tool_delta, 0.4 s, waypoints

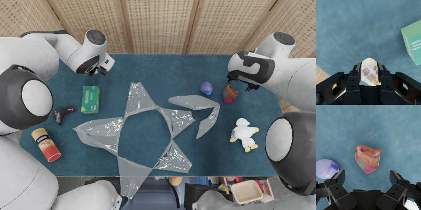R 409 757 391, 0 100 -1, 89 0 -46, 85. L -342 810 511, -36 92 14, -41 -2 -91, 28. Camera 881, 1 94 35, 100 -1 0

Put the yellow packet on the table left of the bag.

R500500500500500500499 L506489531502500500472
